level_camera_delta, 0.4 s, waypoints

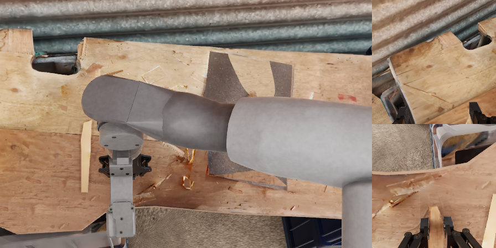R -32 816 240, 0 100 -2, -100 0 -7, 18. L -424 648 302, 33 57 76, 92 -1 -39, 72. Camera 845, 9 92 39, 100 -10 0

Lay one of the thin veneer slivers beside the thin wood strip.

R496513499500499500499
